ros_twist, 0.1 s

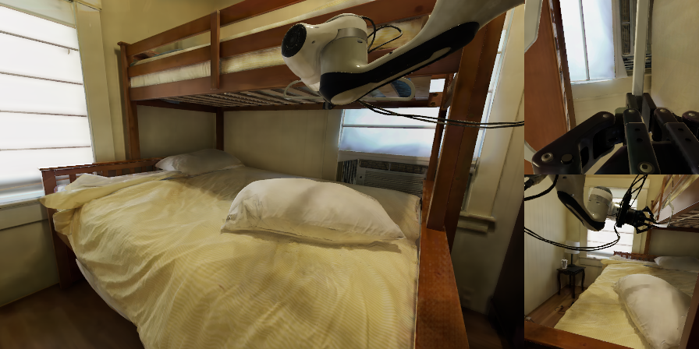R 661 -225 512, 16 -96 -22, 2 23 -97, 10. Camera 268 516 399, 70 -69 -20, -70 -72 4

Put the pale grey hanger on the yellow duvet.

twist: {linear: {x: -0.004, y: 0.033, z: -0.003}, angular: {x: 0.00, y: 0.00, z: 0.00}}
gripper: {position: 0.000}
